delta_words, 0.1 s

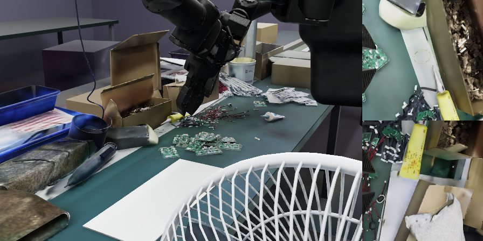R 90 370 1420, -28 94 19, 31 -10 95, 26. L 17 370 1208, -29 94 17, 74 10 67, 26. Camera 460, 0 32 95, 100 0 0

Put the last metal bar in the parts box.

R right 20 down 2 away 7 tipnear 1 tipright 1 open 1 L right 22 down 2 tipright 1 open 1
